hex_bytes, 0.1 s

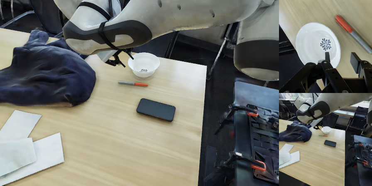R -53 460 582, 46 86 22, -73 50 -46, 43. Camera 578, 0 75 66, 100 0 0

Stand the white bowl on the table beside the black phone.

7E27FF81682080182C7F5
